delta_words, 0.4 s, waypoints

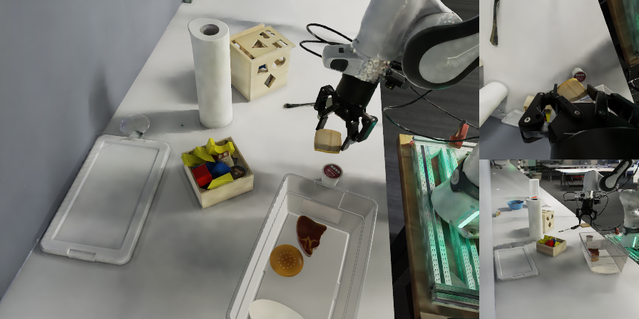R 214 607 552, -20 97 -17, 61 -1 -79, 73. Camera 725, 0 78 63, 100 -1 0

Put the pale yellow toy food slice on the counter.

R right 34 down 80 away 73 tipaway 1 ccw 5 tipleft 1 close 26
